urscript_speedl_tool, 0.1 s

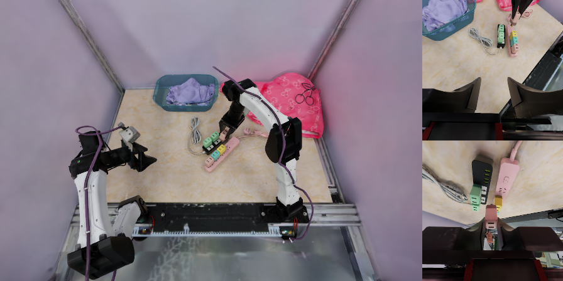R 40 719 440, -19 98 -9, 80 10 -60, 27. L -268 650 309, 67 48 56, 69 -13 -71, 65. Camera 856, -3 87 49, 100 3 0

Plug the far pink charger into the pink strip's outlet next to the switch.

speedl(in_tool([0.020, 0.018, 0.084, -0.13, 0.18, 0.17]), a=5) # right
rq_move(219) # right
speedl(in_tool([-0.004, -0.003, 0.000, 0.00, 0.03, 0.00]), a=5) # left
rq_move(61) # left
